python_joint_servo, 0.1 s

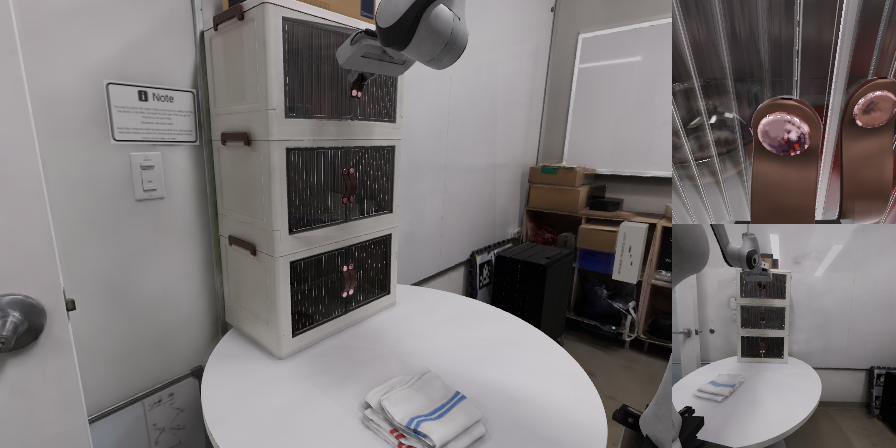R joints 23 -2 -26 -117 13 173 29, 672 -54 674, 85 -1 -53, 0 -100 1, 21. Camera 42 605 532, 71 -66 -23, -68 -73 -1
arm.servo_j([0.398, -0.042, -0.452, -2.051, 0.234, 3.017, 0.506])
arm.gripper.move(0.021)

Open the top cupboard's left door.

arm.servo_j([0.332, -0.163, -0.380, -2.178, 0.020, 3.018, 0.695])
arm.gripper.move(0.018)
